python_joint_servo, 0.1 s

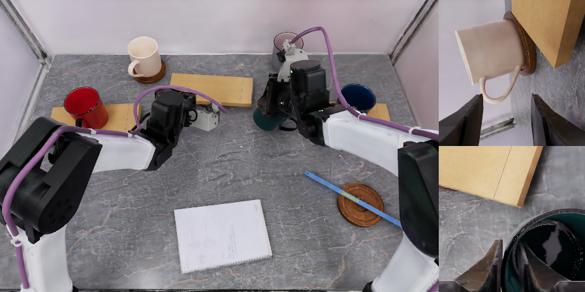R joints 18 108 66 12 -5 16, 481 -115 102, 78 36 -51, 24 -93 -28, 11. L joints -28 120 62 34 -21 82, 513 136 88, 93 -8 -37, -36 5 -93, 34. Camera 1 -5 718, 49 0 -87, 0 -100 -1
right.servo_j([0.322, 1.883, 1.149, 0.208, -0.081, 0.274])
right.gripper.move(0.011)
left.servo_j([-0.488, 2.097, 1.083, 0.590, -0.370, 1.425])
left.gripper.move(0.034)

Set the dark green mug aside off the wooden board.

right.servo_j([0.407, 1.829, 1.272, -0.065, 0.071, 0.079])
right.gripper.move(0.000)
left.gripper.move(0.035)
